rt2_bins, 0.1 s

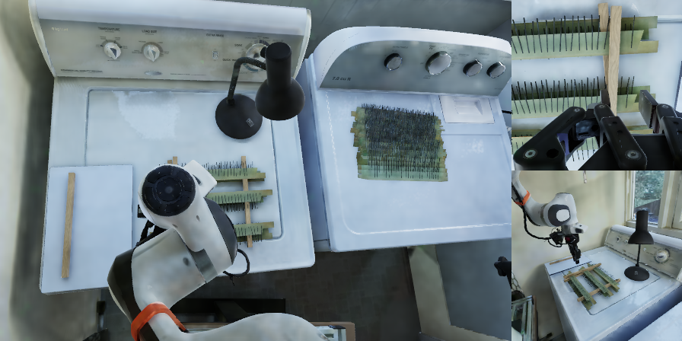R 369 253 108, 3 1 -100, -7 100 1, 35. Camera 278 222 875, 26 -20 -95, 2 -98 21

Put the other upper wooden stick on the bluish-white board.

0 131 128 119 128 128 128 152
